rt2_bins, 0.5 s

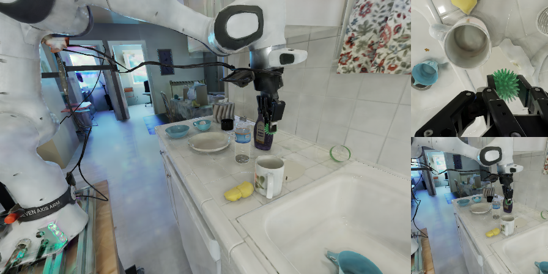R 631 -282 194, 12 -6 -99, 46 89 0, 31. Camera 217 -602 376, 46 80 -38, 85 -52 -7

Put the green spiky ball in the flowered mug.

0 108 113 108 132 142 124 255
